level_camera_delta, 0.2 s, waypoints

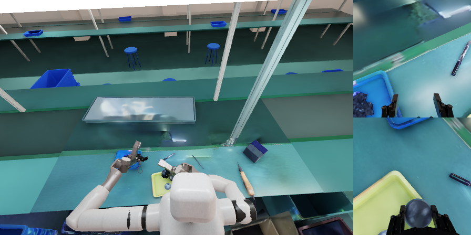R -129 1153 423, -56 78 28, 45 1 89, 46. L -306 1087 533, 26 76 59, 92 0 -39, 63. Camera 1219, -2 75 66, 100 3 0

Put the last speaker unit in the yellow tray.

R483498478501493500454 L500500500500500500499
